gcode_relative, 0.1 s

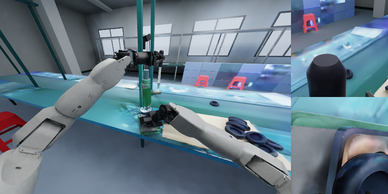R 561 34 74, 40 40 -83, 81 28 52, 33. L 662 -23 477, 42 -91 0, -91 -42 -1, 51. Base. Camera 147 59 506, 88 1 -48, 0 -100 0

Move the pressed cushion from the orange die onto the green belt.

T1 G91 G1 X4.5 Y0.2 Z-0.8 A0.1 B-0.3 C-0.2 S31.9
T2 G91 G1 X0.0 Y0.0 Z0.0 A0.0 B0.0 C0.0 S51.5
